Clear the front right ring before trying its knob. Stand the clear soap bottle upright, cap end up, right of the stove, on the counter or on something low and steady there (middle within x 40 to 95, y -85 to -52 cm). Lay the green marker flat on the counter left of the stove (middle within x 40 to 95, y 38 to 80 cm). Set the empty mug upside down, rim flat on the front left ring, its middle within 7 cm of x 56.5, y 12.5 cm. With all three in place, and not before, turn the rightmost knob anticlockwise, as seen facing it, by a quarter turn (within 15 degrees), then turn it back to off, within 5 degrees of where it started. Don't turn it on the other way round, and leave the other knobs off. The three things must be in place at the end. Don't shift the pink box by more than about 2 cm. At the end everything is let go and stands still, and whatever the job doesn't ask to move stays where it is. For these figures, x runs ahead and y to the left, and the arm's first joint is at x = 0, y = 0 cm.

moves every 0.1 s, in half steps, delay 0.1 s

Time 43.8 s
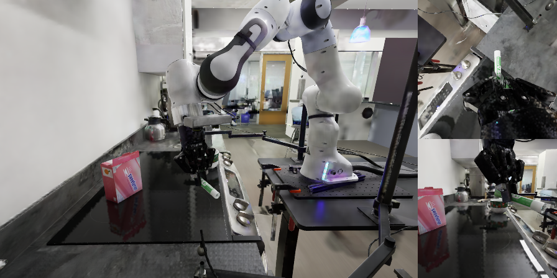C515 R495568379520594472422498438018e575445441

R475550406491516489490
R475544422493514491490
R473554422493514493490
R471562421493514493490
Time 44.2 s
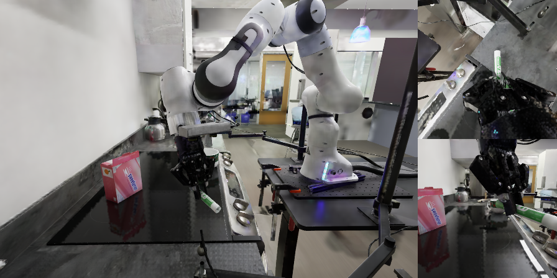C515 R496573369524592468420499440018e570449439

R470570413491516493490
R472562429493514495490
R472568429493514495490
R472572427493514493490
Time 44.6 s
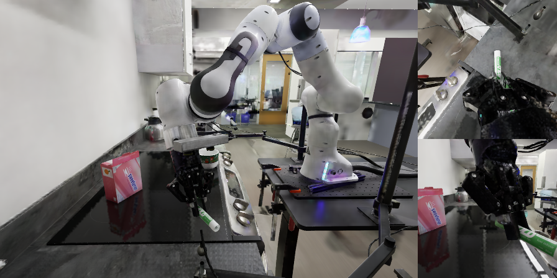C515 R495579359525590463419499442018e564456436

R473580419493516493490
R474568432495514494490
R476576444498514496490
R475578457498512496490
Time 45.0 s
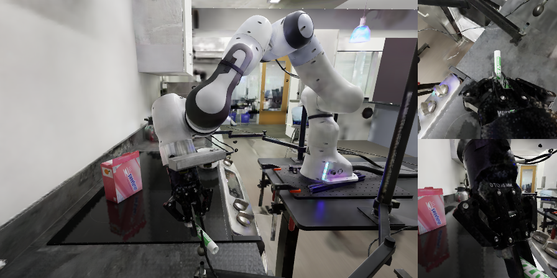C515 R494587351527588460417499444018e559463433

R476576462498512496490
R476572466498512496490
R479566470498510498490
R479550476500510500490
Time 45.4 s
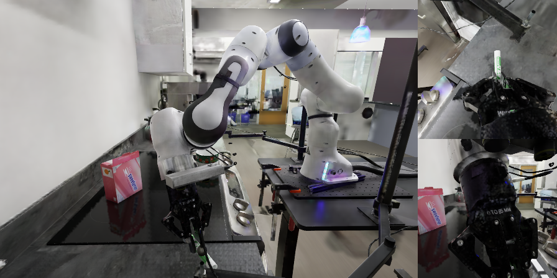C515 R494596348527586458416500445018e555469431

R482544480500508500490
R482538482500508500490
R482538484500508500490
R482540486500506500490
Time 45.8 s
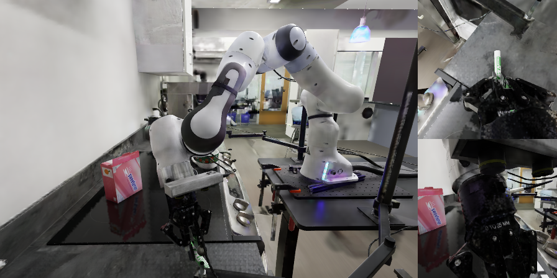C515 R493599347527586457416500446018e554472430

R485542488502506500490
R485544488502506500490
R485540488502506502490
R485534490502506502490
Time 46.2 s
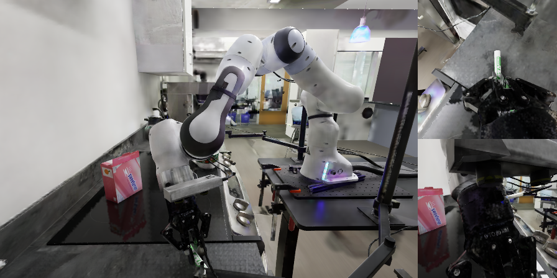C515 R493602346528586457416501446018e553474429

R485530492502506502490
R485526492
R485524492
R485524492
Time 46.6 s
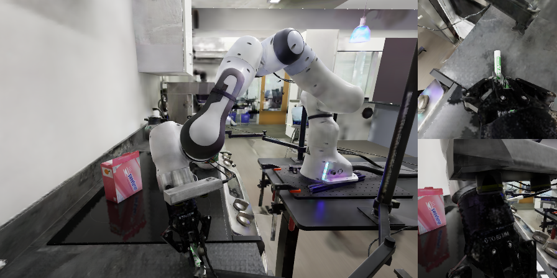C515 R493603346528586457415500447018e552475429

R487522493
R490518497
R494510499
R496502500
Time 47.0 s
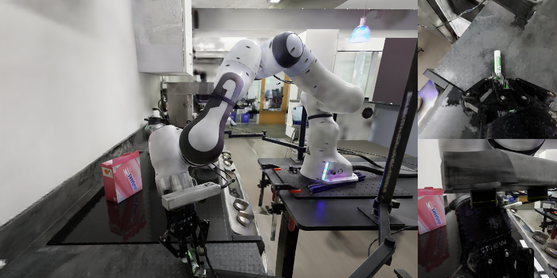C515 R492606345526586457415500448018e552477428

hold
R500498504
R502496504
R502496504
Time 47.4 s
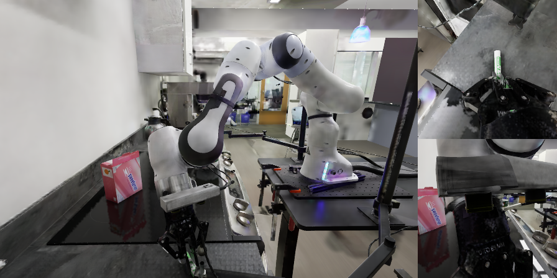C515 R491606345526586457414500449018e551478428

R502496504
R502496504
R502496504
R502496504
R502496504
R502496504
R502496504
R502498504
R502498504
R504498504
R504498504
R504500504
R504500504
R506500503
R504500502
R504500502
hold
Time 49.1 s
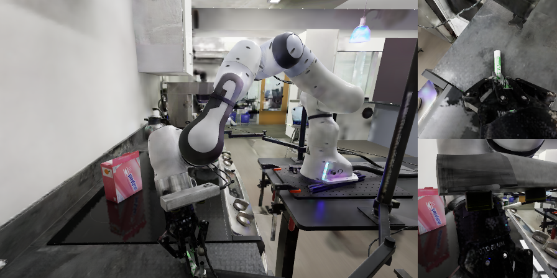C515 R491606345526587457414500449018e551478428

hold
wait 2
R500500500500500500528
R500500500500500500528
R500500500500500500527
